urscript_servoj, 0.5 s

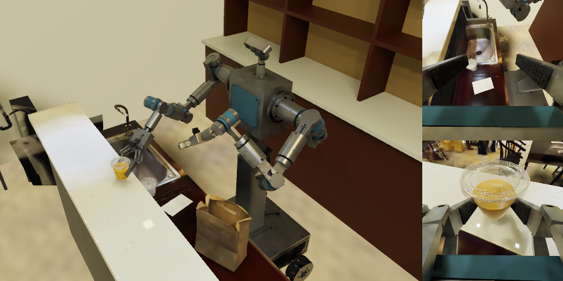R joints 158 -101 -103 -61 10 72 1, 748 -38 296, 78 29 -56, 34 -94 0, 63. L joints -149 -76 133 -102 -83 86 23, 430 28 356, -5 -74 -67, -100 7 0, 92. Torso joints 28. Base. Camera 1174 1311 1393, -46 -68 -56, -83 56 0
servoj([2.7621, -1.7551, -1.8025, -1.0597, 0.1688, 1.2636, 0.0188]) # right
rq_move(83) # right
servoj([-2.6057, -1.3280, 2.3137, -1.7735, -1.4455, 1.5012, 0.4024]) # left
rq_move(3) # left
set_torso([0.028])
set_base([0.000, 0.000, 0.0000])

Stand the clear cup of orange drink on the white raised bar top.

servoj([2.8097, -1.7657, -1.7910, -0.9392, 0.1628, 1.1936, 0.0068]) # right
rq_move(85) # right
set_base([0.000, 0.000, 0.0003])
